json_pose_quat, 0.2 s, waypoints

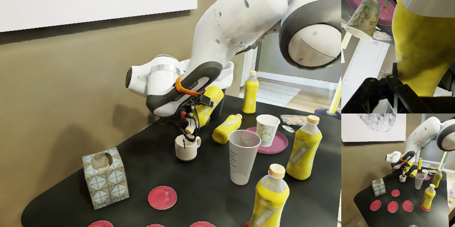R 653 -100 188, -30 -82 -49, 93 -15 -32, 61. Camera 219 573 564, 61 -65 -46, -75 -66 -5
{"arm": {"position": [0.653, -0.100, 0.188], "rotation": [0.203, 0.603, 0.619, -0.461], "gripper": 0.061}}

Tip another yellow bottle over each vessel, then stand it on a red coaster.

{"arm": {"position": [0.660, -0.101, 0.189], "rotation": [0.215, 0.596, 0.612, -0.473], "gripper": 0.021}}
